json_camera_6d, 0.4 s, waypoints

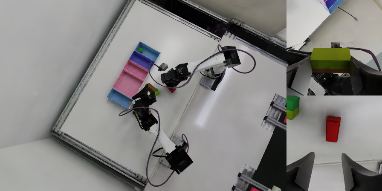R 192 -70 1248, -17 11 98, 70 -69 20, 52. L 36 -37 1159, 3 -80 60, -61 -49 -63, 63. Camera 1336, 0 -12 -99
{"right": {"position": [0.192, -0.070, 1.248], "rotation": [-0.697, -0.717, -0.038, 0.698, -0.689, 0.196], "gripper": 0.052}, "left": {"position": [0.036, -0.037, 1.159], "rotation": [-0.795, 0.346, 0.498, -0.606, -0.491, -0.626], "gripper": 0.063}}

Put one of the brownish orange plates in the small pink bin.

{"right": {"position": [0.164, -0.074, 1.179], "rotation": [-0.713, -0.619, -0.330, 0.520, -0.782, 0.343], "gripper": 0.052}, "left": {"position": [0.036, -0.037, 1.159], "rotation": [-0.795, 0.346, 0.498, -0.606, -0.491, -0.626], "gripper": 0.052}}
